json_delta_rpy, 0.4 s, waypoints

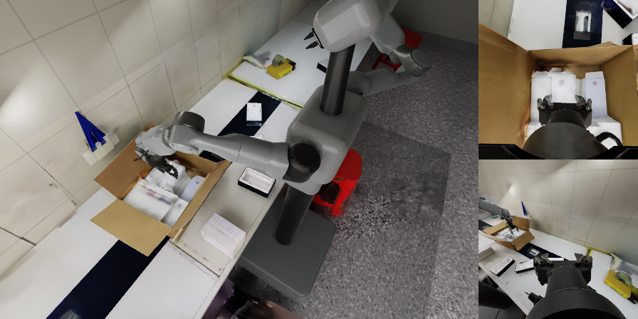R 305 -571 503, 72 38 -58, 49 -87 2, 89. L 588 286 111, 1 -17 -99, -99 -11 1, 81. Camera -89 692 1163, 33 -51 -79, -84 -54 0

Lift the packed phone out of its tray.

{"left": {"position": {"x": -0.7, "y": -0.6, "z": 4.9}, "grip": 0.92}}
